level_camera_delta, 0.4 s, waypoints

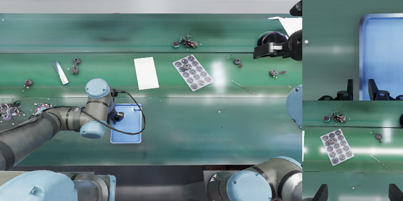R 371 439 380, -2 87 49, 100 0 3, 88. L -181 842 306, -1 100 -1, 100 1 1, 25. Camera 872, 1 89 45, 100 -1 0

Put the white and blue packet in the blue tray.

L490481511501501500501
